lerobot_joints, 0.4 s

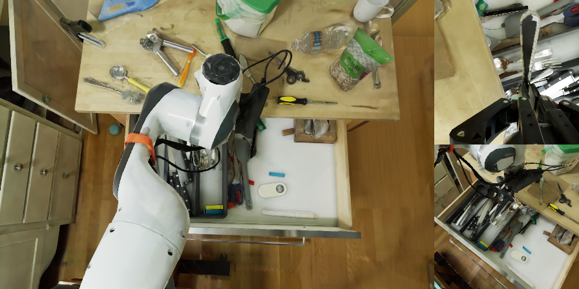R joints -20 26 4 -93 -3 119 -90, 647 -196 290, 0 0 -100, -96 26 0, 9. Camera 412 -212 1127, 19 2 -98, 10 -100 0
{"j1.pos": -20.5, "j2.pos": 26.3, "j3.pos": 4.5, "j4.pos": -93.1, "j5.pos": -2.9, "j6.pos": 119.2, "j7.pos": -90.5, "grip.pos": 10}

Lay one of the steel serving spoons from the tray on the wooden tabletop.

{"j1.pos": -20.1, "j2.pos": 41.7, "j3.pos": 6.3, "j4.pos": -69.9, "j5.pos": -4.9, "j6.pos": 111.1, "j7.pos": -101.2, "grip.pos": 0}
